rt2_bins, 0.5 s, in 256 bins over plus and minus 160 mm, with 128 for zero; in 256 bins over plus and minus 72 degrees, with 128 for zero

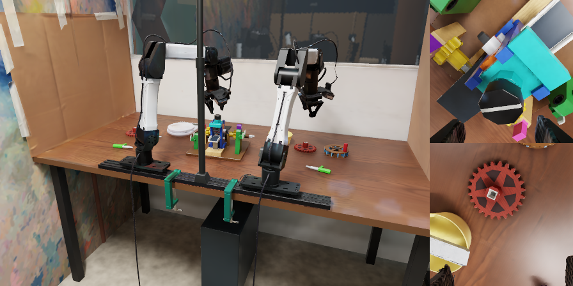R 424 -331 205, 23 -3 -97, -86 -47 -19, 67. L 295 53 207, 16 -10 -98, -73 66 -19, 48. Camera -982 -405 575, 88 32 -36, 34 -94 0

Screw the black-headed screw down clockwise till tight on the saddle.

0 128 128 128 128 128 128 74 129 127 123 132 135 141 125
